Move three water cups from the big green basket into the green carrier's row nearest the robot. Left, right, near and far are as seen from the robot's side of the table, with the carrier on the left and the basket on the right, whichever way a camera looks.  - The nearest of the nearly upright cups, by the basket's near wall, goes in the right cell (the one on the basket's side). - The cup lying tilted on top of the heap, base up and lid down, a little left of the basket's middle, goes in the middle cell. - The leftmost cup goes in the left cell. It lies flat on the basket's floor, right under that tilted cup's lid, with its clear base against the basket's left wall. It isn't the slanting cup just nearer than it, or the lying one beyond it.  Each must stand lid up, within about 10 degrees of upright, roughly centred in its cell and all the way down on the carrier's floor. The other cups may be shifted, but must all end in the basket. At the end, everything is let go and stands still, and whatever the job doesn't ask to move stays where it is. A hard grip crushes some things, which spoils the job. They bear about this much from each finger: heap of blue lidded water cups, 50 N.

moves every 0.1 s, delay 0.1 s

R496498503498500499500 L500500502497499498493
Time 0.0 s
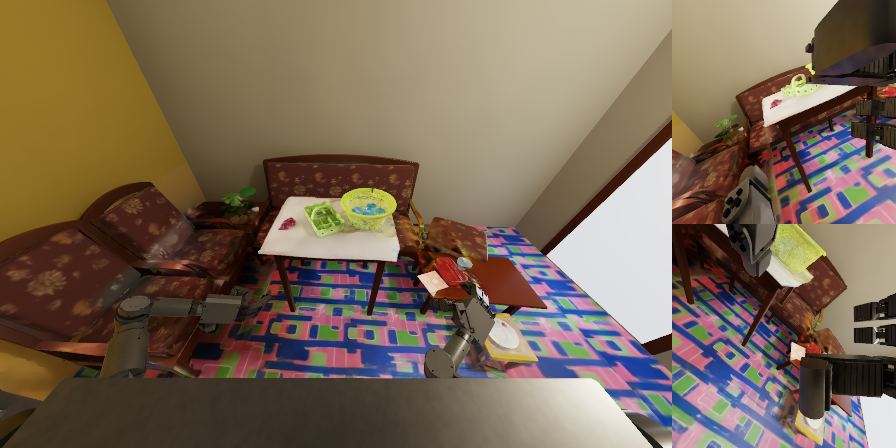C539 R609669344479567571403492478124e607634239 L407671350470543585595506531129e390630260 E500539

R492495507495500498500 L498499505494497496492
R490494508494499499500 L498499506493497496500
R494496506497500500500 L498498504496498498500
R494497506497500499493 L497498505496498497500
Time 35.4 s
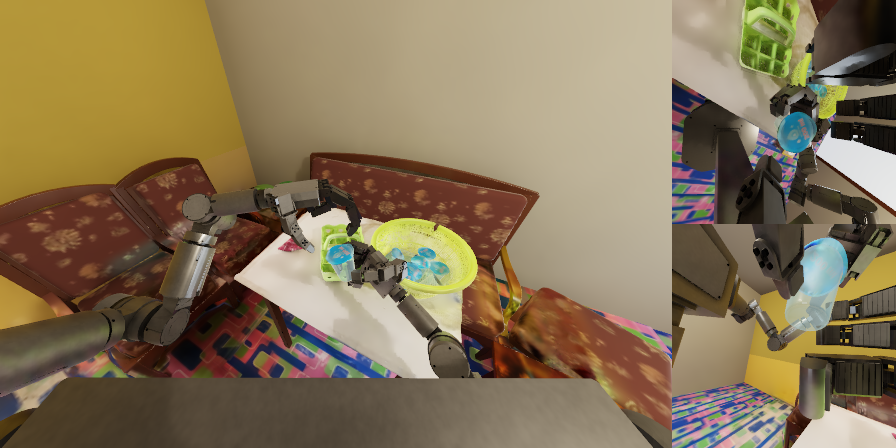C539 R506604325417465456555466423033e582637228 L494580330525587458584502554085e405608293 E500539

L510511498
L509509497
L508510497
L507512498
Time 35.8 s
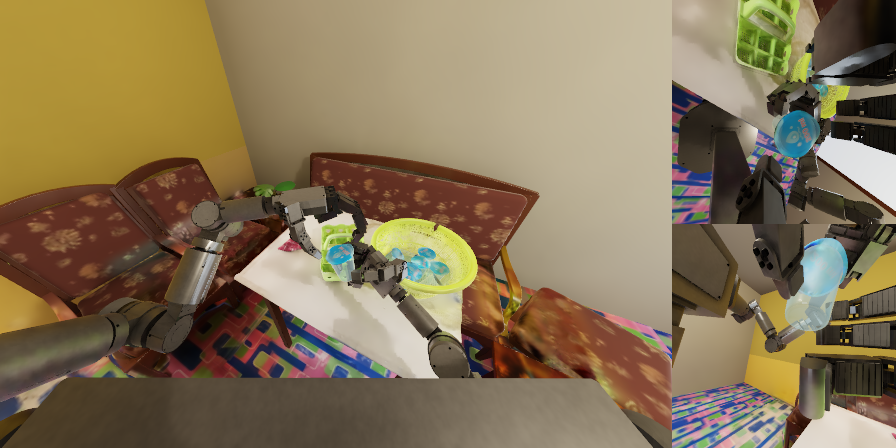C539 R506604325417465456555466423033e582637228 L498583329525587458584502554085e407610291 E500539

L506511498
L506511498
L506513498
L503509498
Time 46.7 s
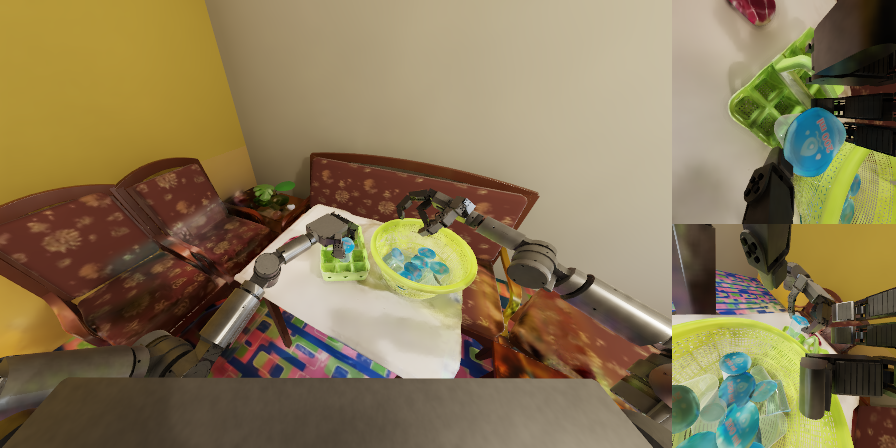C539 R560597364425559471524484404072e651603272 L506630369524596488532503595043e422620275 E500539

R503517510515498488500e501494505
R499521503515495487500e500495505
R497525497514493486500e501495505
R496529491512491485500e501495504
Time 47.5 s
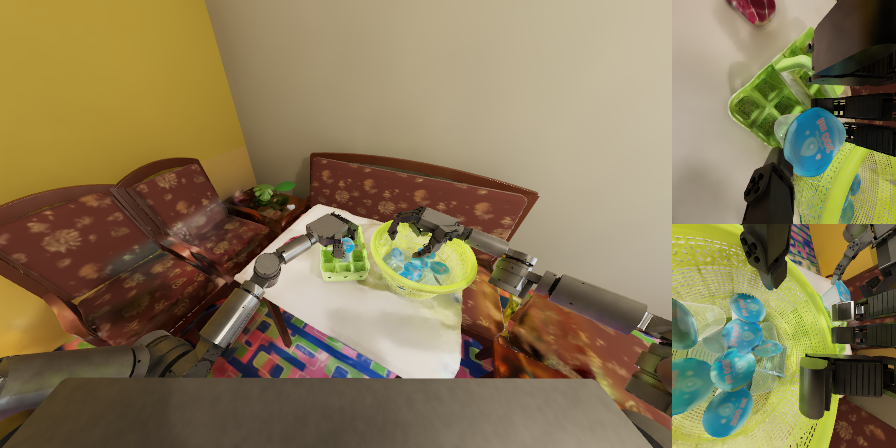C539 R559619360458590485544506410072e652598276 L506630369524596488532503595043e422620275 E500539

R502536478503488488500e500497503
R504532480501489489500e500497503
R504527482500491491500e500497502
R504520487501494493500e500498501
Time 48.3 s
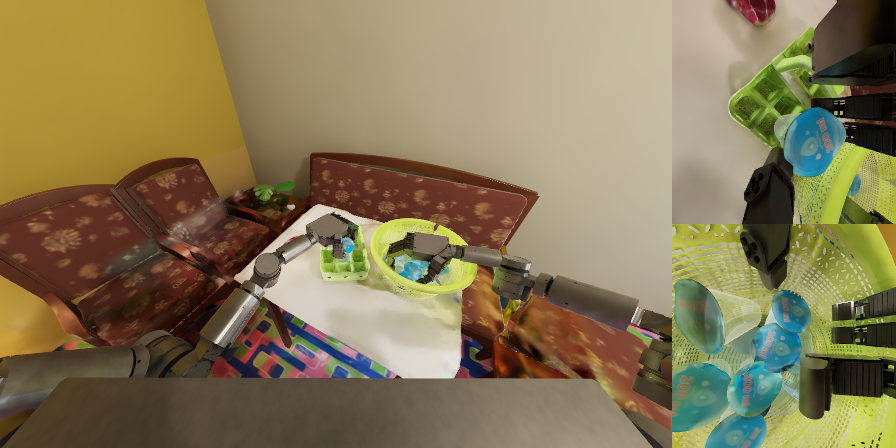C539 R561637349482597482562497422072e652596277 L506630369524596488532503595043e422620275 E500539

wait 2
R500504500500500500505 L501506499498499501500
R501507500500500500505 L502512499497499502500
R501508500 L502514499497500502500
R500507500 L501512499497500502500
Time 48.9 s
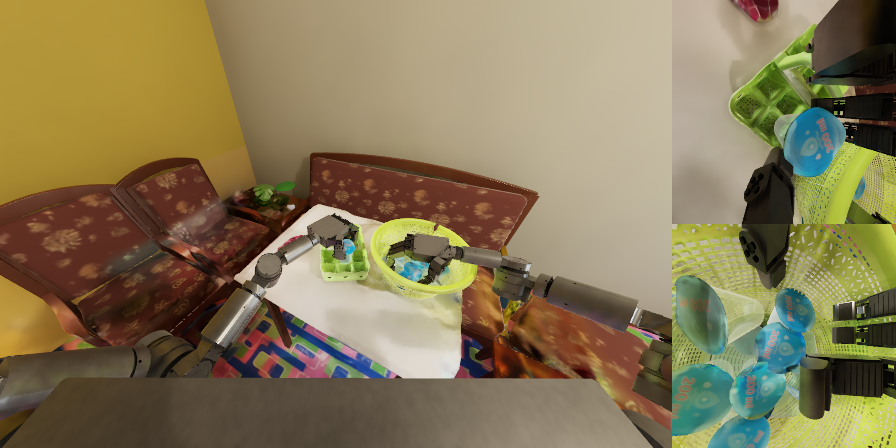C539 R562639349483597482562496422075e652597277 L507632369523596486532506595043e423620275 E500539

R500506500500500499506 L501512500498499502500
R501507500500500499506 L502513500498499501500
R501508500 L502514499497500501500
R500507500 L501510499
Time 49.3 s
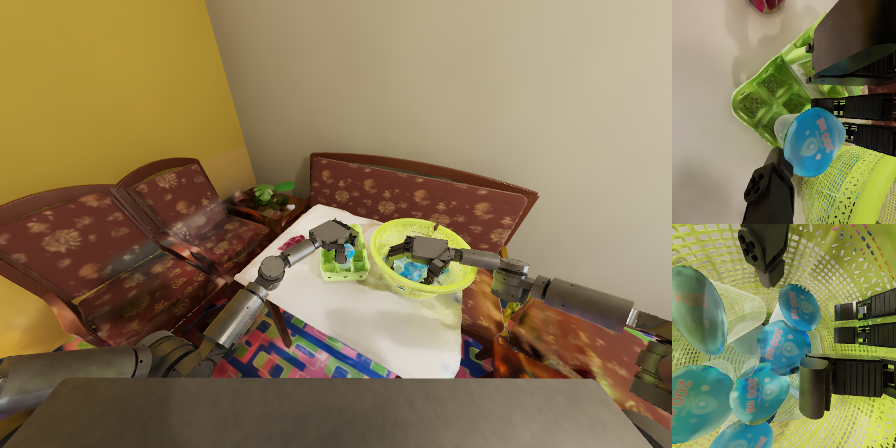C539 R562642349483597482562496422079e651598277 L507638369520596483531511595043e424619275 E500539

R500506500 L501510500498500501500
R501507501 L501513500
R501507501 L501514500
R501504500 L500508500
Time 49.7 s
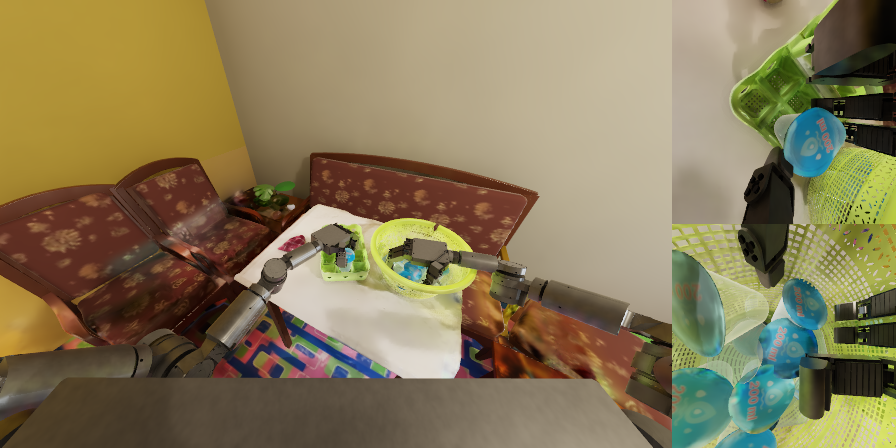C539 R562645349483597482562496422079e650599277 L507643369519596480531513594043e424619275 E500539

R501504500 L500508500
R501506501 L500513500
R500506501 L501513499
R500507501 L501512499
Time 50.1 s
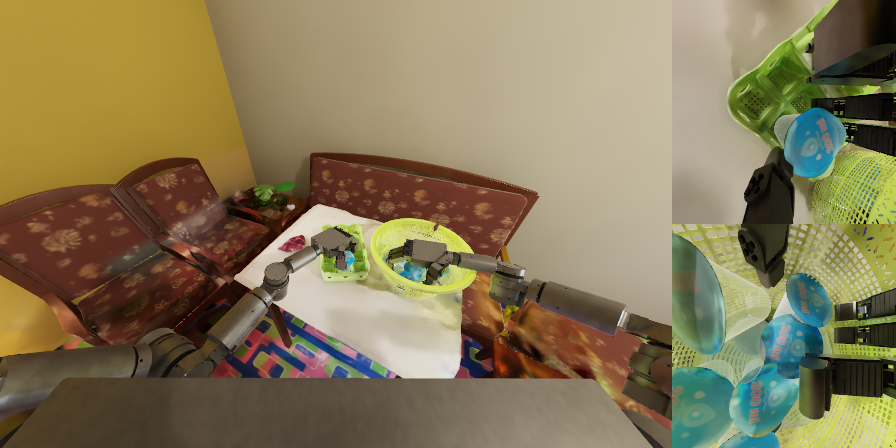C539 R563646350483597482562496421079e650600277 L507647369519596481531513594043e424619275 E500539

R501508501 L501513499
R501505501 L501508499
R501506501 L501506499
R501508501 L500509500
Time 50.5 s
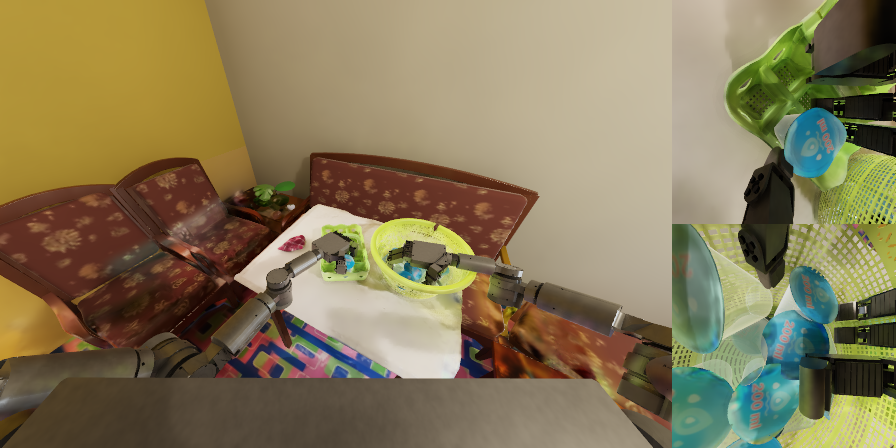C539 R563648350483597482562496421078e649601277 L507652369519596481530513594043e426619273 E500539

R500505501500500500462 L501505500499500500540
R500502500500500500462 L501501499499500500540
L500501500500500500516
hold
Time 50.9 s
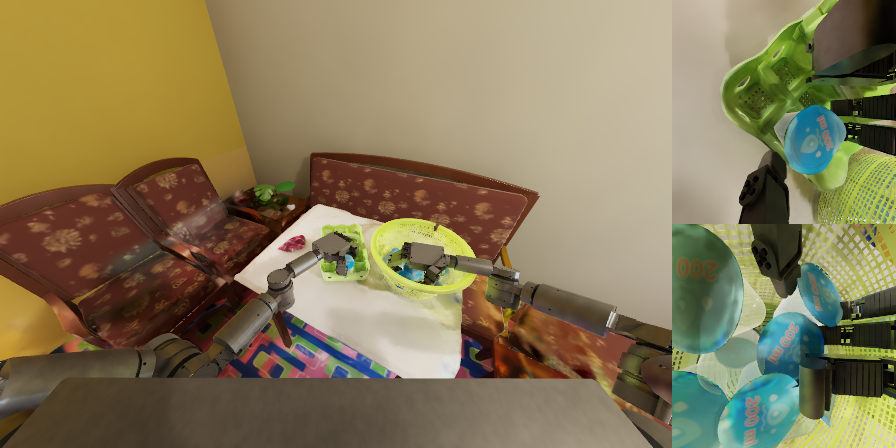C539 R562650350483597483562497422042e648602278 L508653369519596480530513594070e427619273 E500539

hold
R500500500500500500506
hold
hold
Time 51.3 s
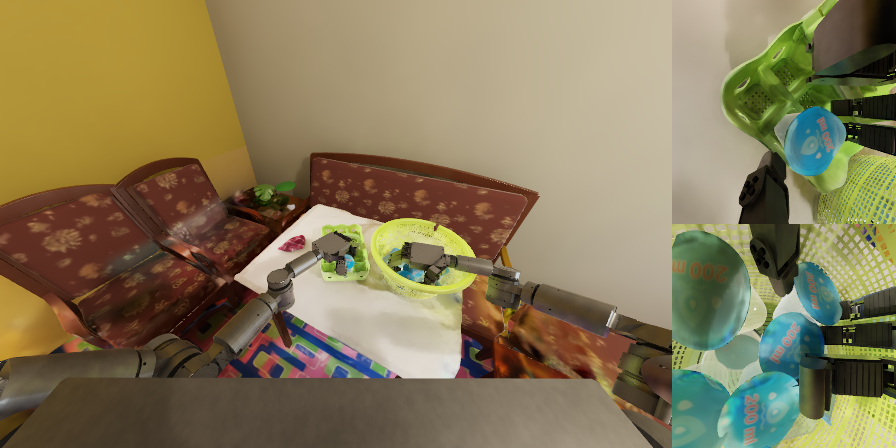C539 R562650350483597483562497422043e648602278 L507653369520596480530513594070e427619273 E500539

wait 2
R499498500 L500495500
R499496500 L499488500
R499495499 L499486500
R499495499 L498487501
R499495499 L498487501
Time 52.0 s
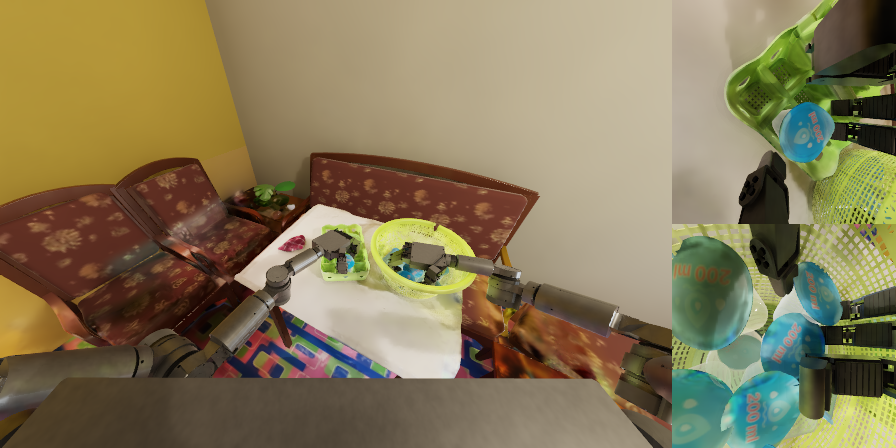C539 R563650350483597482562496421043e648602277 L508648368521595479531514594070e424619275 E500539

R500496499 L498489501
R500494500 L496490500501501501500
R500492500 L493489499
R500491500 L492489500500502501500
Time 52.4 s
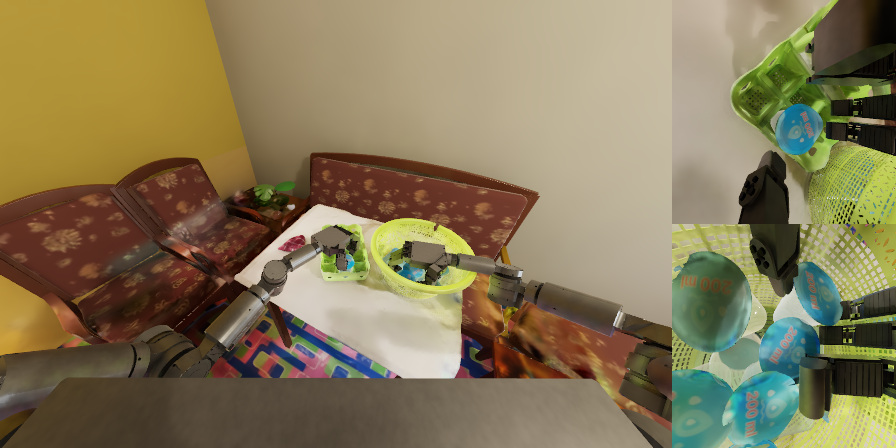C539 R562647349483597482562496422043e649600277 L507643368520596479531514594070e422619276 E500539

R500491500 L492490500
R500491501 L492489499500502501500
R500492501 L492490499
R500491500 L490492499500502501506
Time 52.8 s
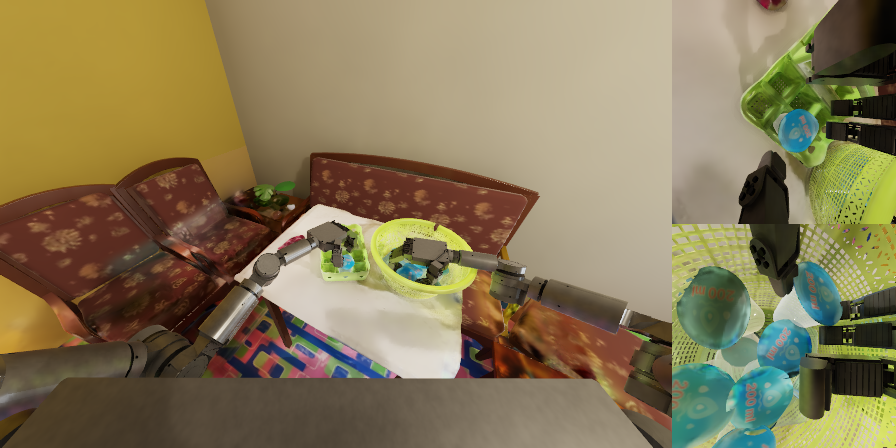C539 R562644349483597482562496422043e650598278 L504638367519596478534515593071e419619277 E500539

R501489500 L489493499500503500506
R501488501 L488493499500503500500
R501489501 L488493498500503500500
R501489501 L487493498500503501500
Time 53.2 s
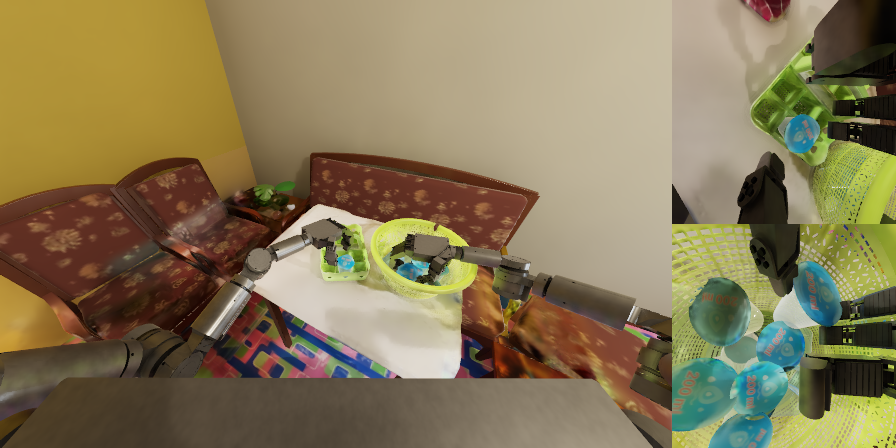C539 R563639350483597481562496422043e652596278 L499635367517596477537515592075e416620278 E500539

R501488501 L488493498
R501489501 L489494499500502500500
R501489501 L488495498500503500500
R500488501 L487495498499503500500
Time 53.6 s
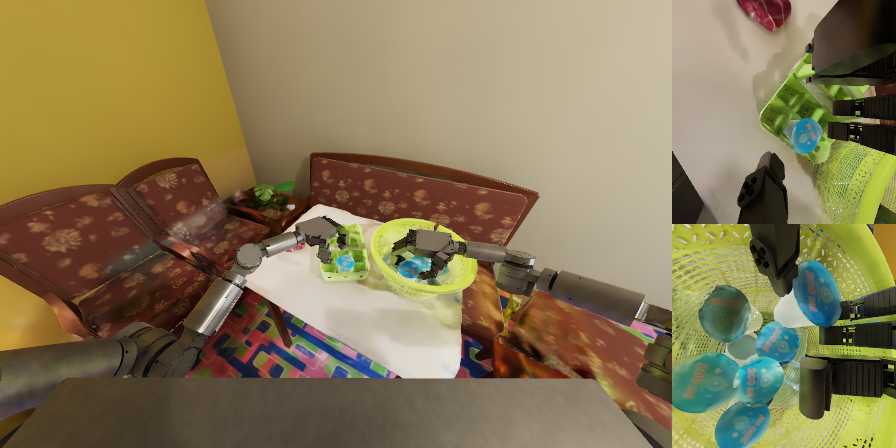C539 R563635350483597482562496422043e653593278 L495632366516596476540515590075e411620280 E500539

R500488501 L487494498500503501500
R500488501 L487494498500503501500
R501487500501501500500 L487495498499503500500
R500487500e503498498 L487495498500503500500
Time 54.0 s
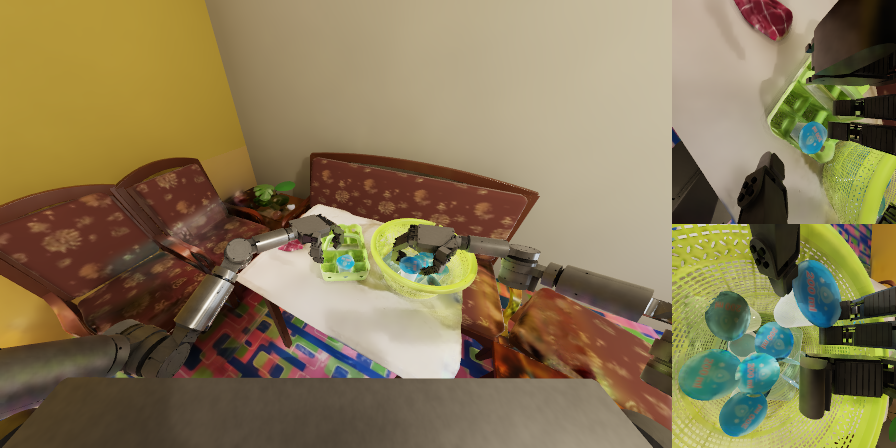C539 R563629350483597482562496422043e654590279 L489630365514596475544516588075e407619282 E500539

R500488500 L487495498500503500500
R500489501 L488495498500503500500
R500489500 L488495498500503501506
R500488500500501500500 L488495498499503501506
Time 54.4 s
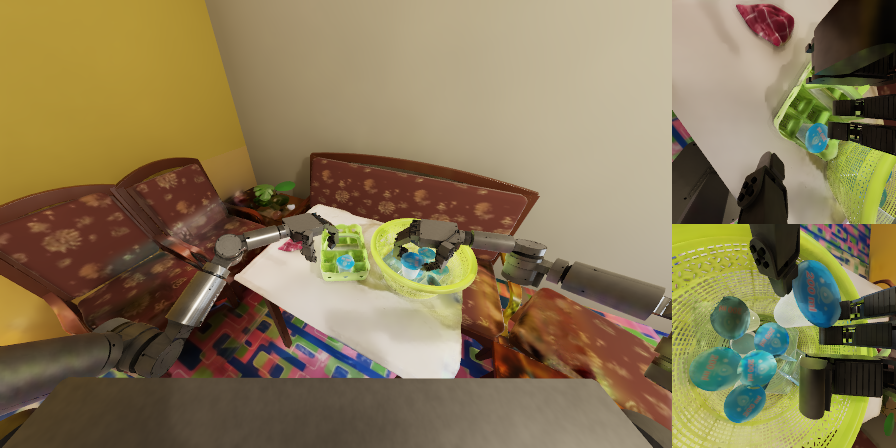C539 R563624351483597483561496421043e655588279 L484628364513596474548517586076e402619283 E500539

R499487500 L487495499499503500500
R499488500500501500500 L487495498500503500500
R499488500 L486495498500503500500
R499488499500501500500 L487495498500503500500
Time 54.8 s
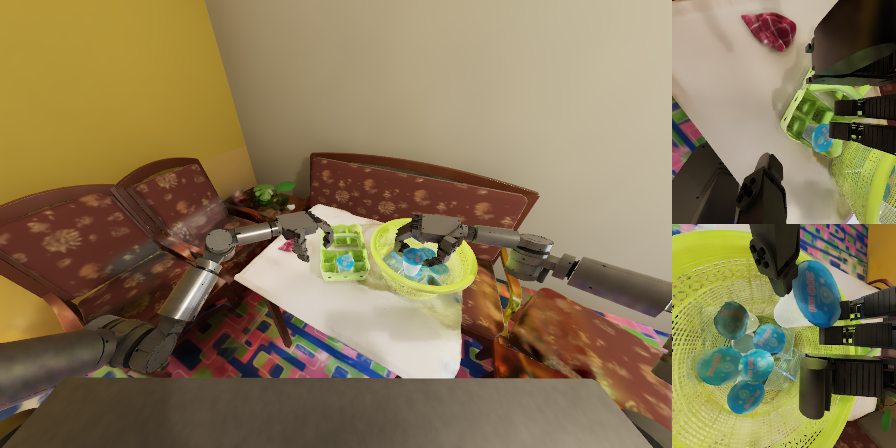C539 R563619351483597483560496420043e656586279 L478626363511596473552518584080e398617285 E500539

R499487499 L487495498500503500500
R499487500500501500500 L487495497499503501500
R499491500e501500499 L490496498
R498492500501501501500e501502498 L491496499500502500500
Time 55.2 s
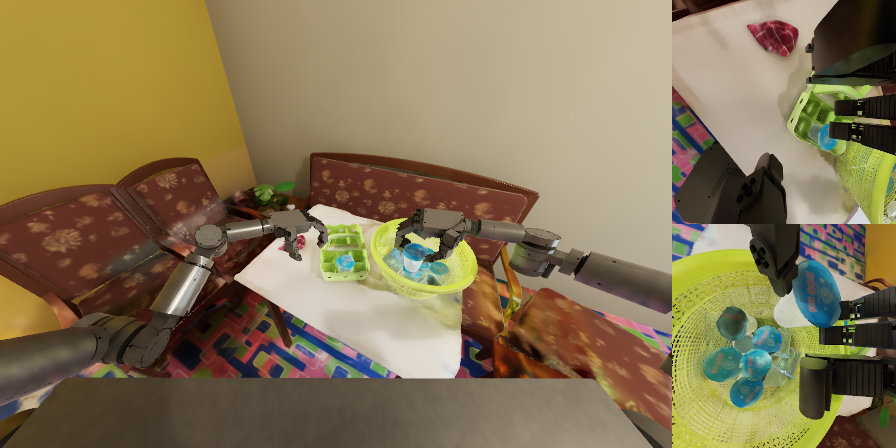C539 R563614351483597483559496419043e657583279 L473624363509596472555518581080e394616286 E500539

R497491500 L490496499500503500500
R497491499500501500500 L490496499
R498492499500502500500 L491497498500502500500
R498493499 L492497498
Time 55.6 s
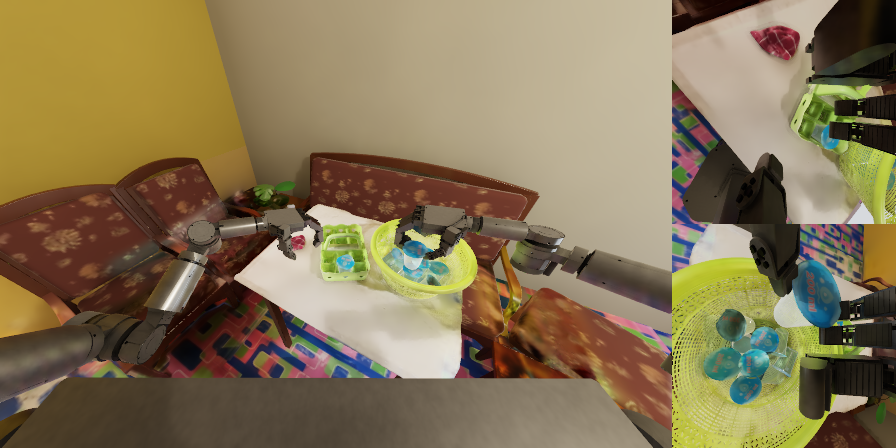C539 R562610350482597484558497418043e658582279 L469622362508595471558519579080e392615287 E500539

R498494499 L493497499500502500500
R498494500 L494498499
R498494500500501500500 L495498499499501500500
R499495499 L495498499
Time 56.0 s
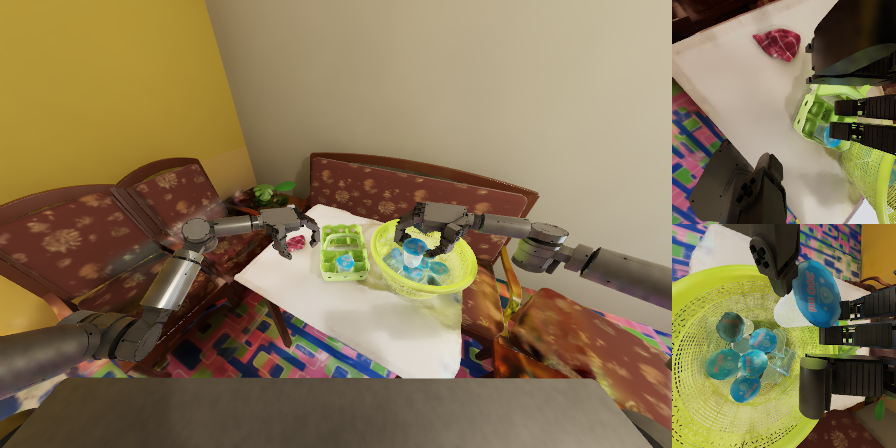C539 R561608350481597484557497418043e658580279 L466621361508595471560519578080e390614288 E500539

R499496499 L495498499500501500500
R499497500 L495499500
R499496500e499504499 L496498500500501500500
R499497499500501501500e500504499 L497499499
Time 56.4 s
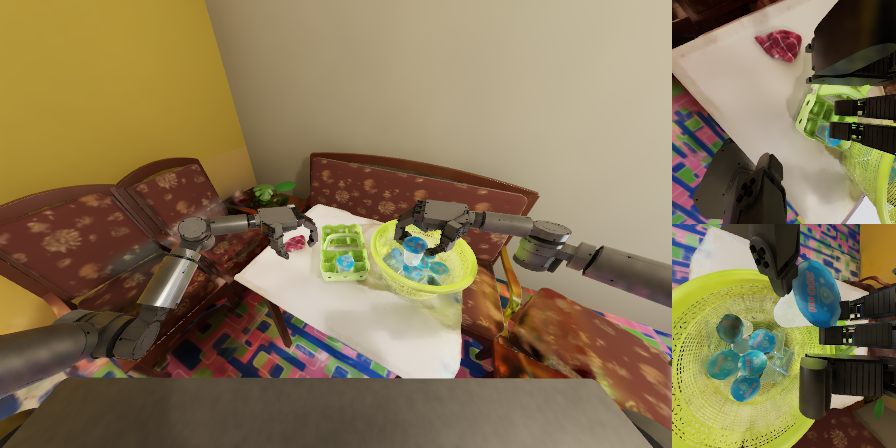C539 R561606350481597484556497417043e658579279 L465621361507595471561519577080e389613288 E500539

R499498500 L497499499500501500500
R499498499 L497499500
R499498499 L498499500
R499498500 L498500499500501500500
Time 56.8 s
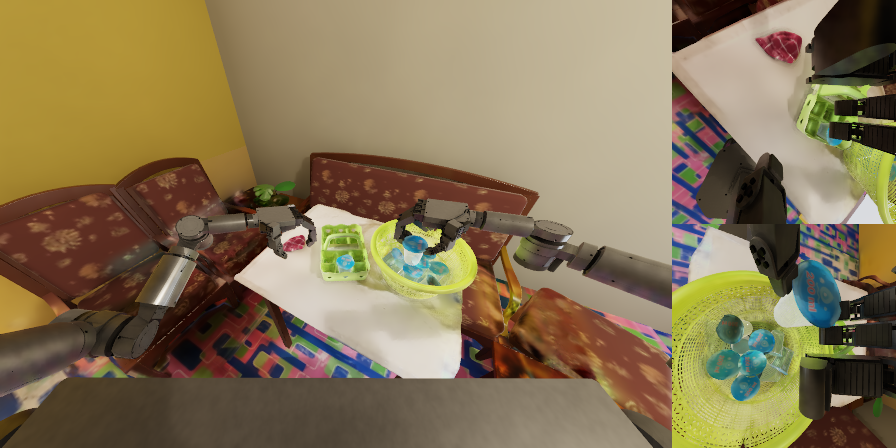C539 R560605350481597484556498417043e658580278 L463620361507595470561519577080e388613288 E500539

R499498500 L497499499
R499498500 L497499500
R499498500 L498499500
R499498499 L498499499500501500500
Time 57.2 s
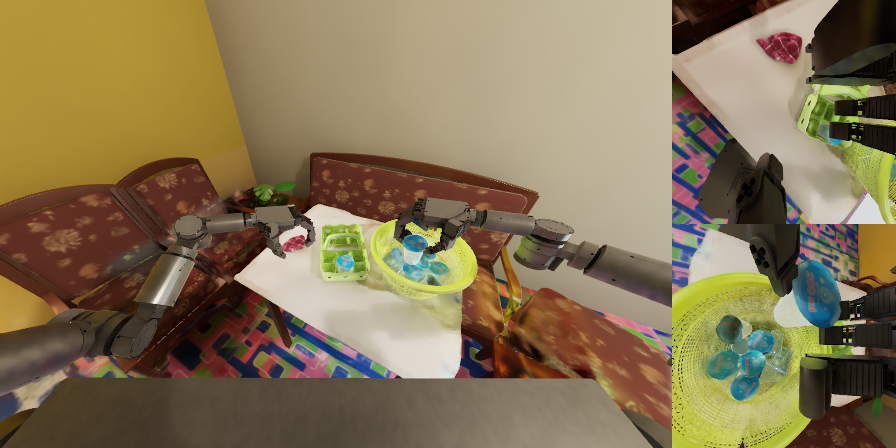C539 R560604350481597484556498417043e659579278 L462620361507595470562519576080e387612289 E500539

R499498499500501500500 L498500499
R500498500 L498499500
R500498500 L498499500
R499498500 L498499500500501500500
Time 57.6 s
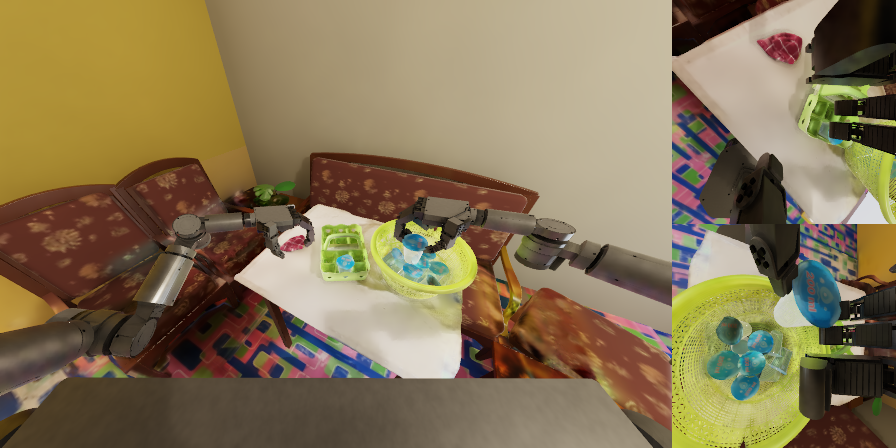C539 R559603350481597484555498416043e659579278 L462619360506595470563519575080e387612289 E500539

L498500500
hold
Re499505499
Re499505499
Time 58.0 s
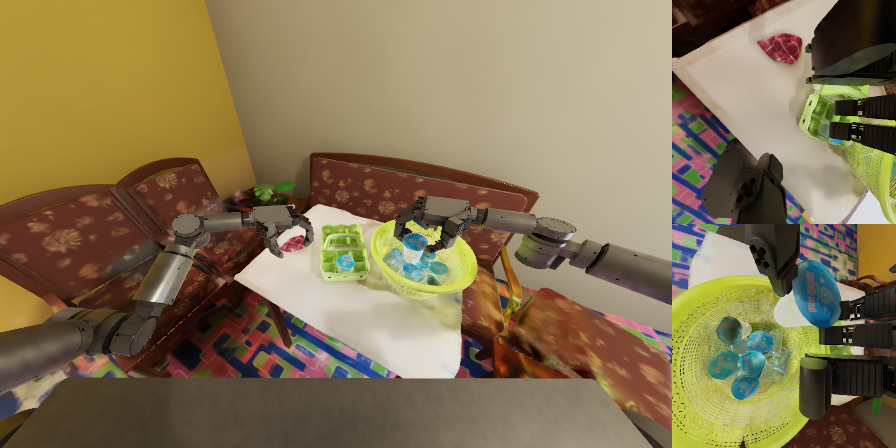C539 R560602350480597484554498416043e659578279 L461619360506595470563519575080e387612289 E500539

hold
hold
hold
hold
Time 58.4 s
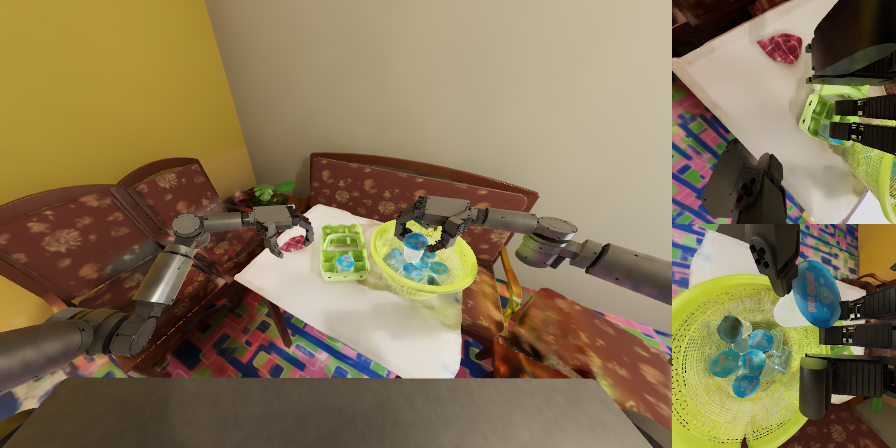C539 R560603350481597485554498416043e659579278 L461619360506595470563519575080e387612289 E500539

hold
hold
hold
hold
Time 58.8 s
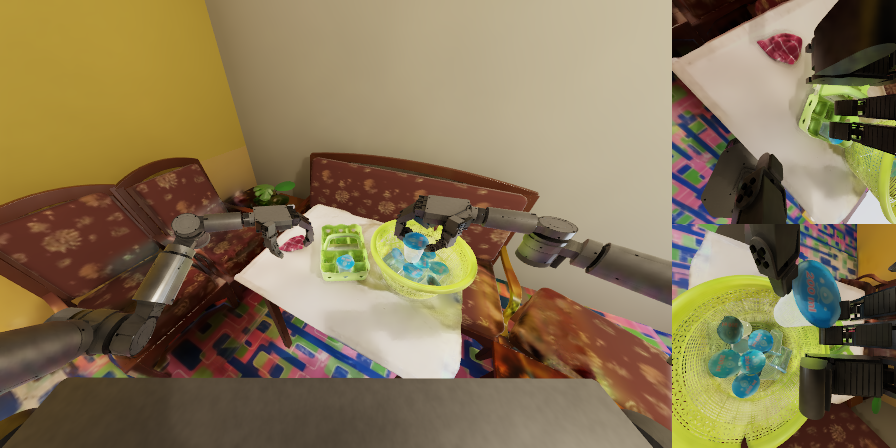C539 R560602350481597485554498416043e658579278 L461619360506595470563519575080e387612289 E500539

R497499500501501501500e500502500
R490498502502502502500e497506502
R481496504503503504500e493511505
R474494506504504505500e489517507
R469493505503505506500e486521508
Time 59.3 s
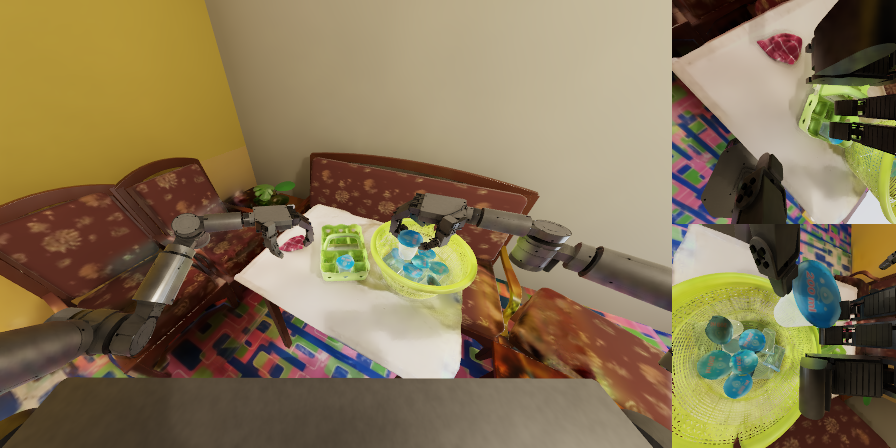C539 R554601352476597490551503414043e657583280 L461619360506595470563519575080e387612289 E500539

R468494505503507506500e484524508
R468495502502508506500e481526507
R470497499501508505500e479528506
R474499497500508503500e478528505
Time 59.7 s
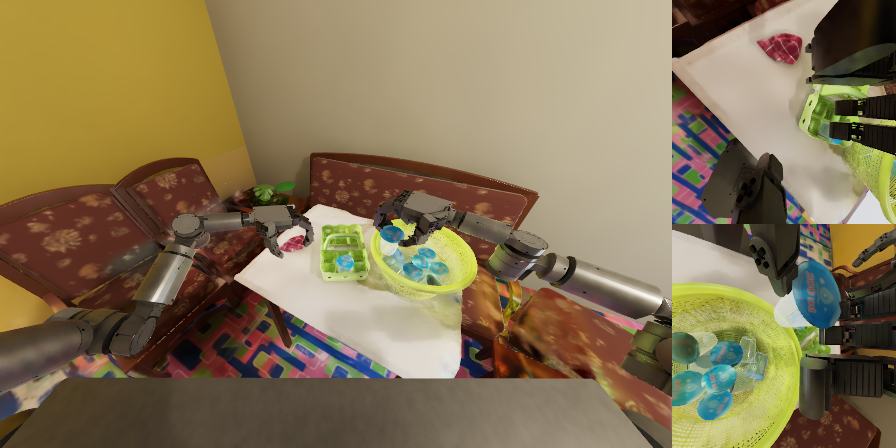C539 R541599353468595497541511410043e649592283 L461619360506595470563519575080e387612289 E500539

R477503491495507503500e476529503
R480507486493506502500e476527502
R484508485494504499500e477523501
R487509484494503498500e479519501
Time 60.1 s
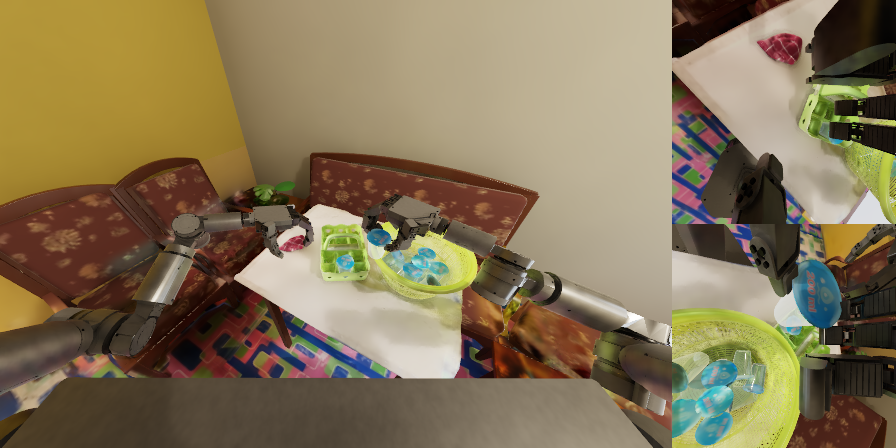C539 R532601349467594496532507406043e640603284 L461619360506595470563519575080e387612289 E500539

R490508484495502498500e483516500
R494506488496501498500e487512499
R496504492e492507500
R498501496e497503500
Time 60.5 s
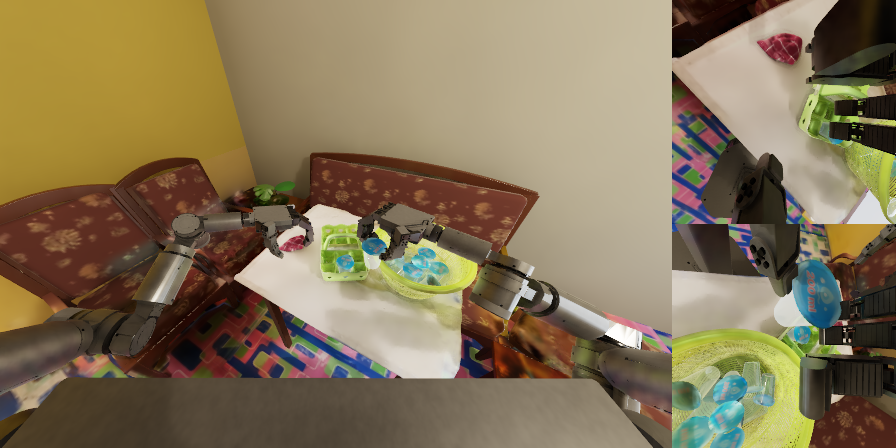C539 R529604344470595491530500405043e634609284 L461619360506595470563519575080e387612289 E500539

hold
hold
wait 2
R498504502e497504499
R490515506501501502500e486517492
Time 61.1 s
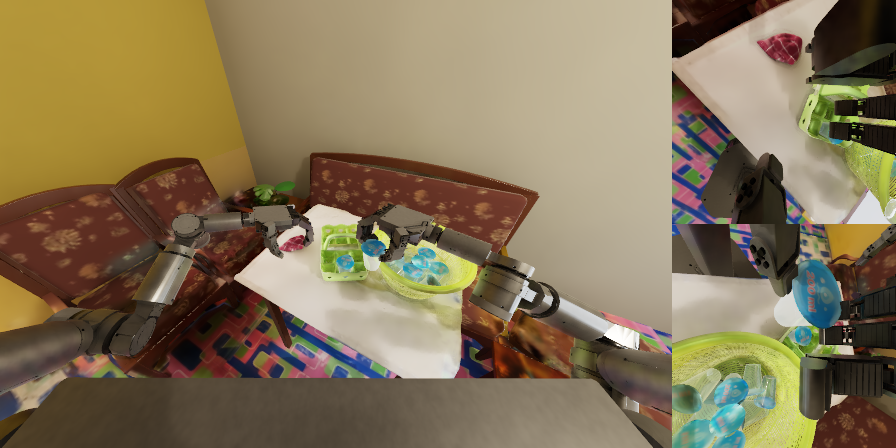C539 R528604343470595491530500405043e632611283 L461619360506595470563519575080e387612289 E500539

R481529508501503504500e473533482
R473543506501505504500e460543471
R468553501500505503500e452546461
R466557494500505502500e448541453
